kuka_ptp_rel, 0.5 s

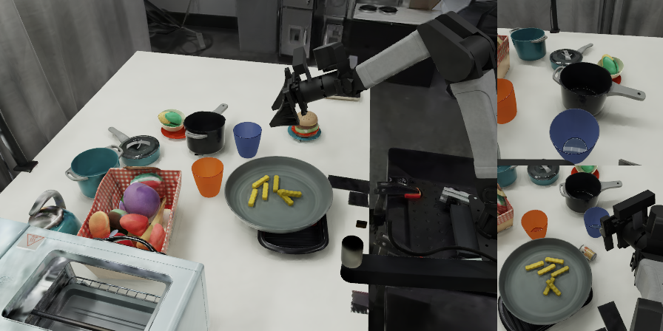R joints -35 123 78 17 -38 -20, 506 -239 122, 92 11 -37, 13 -99 2, 74. Camera 346 705 742, 18 -75 -64, -97 -23 -1

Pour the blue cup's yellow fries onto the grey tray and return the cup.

PTP_REL {A1 -0.22, A2 0.15, A3 0.30, A4 -0.53, A5 -0.31, A6 -0.14}
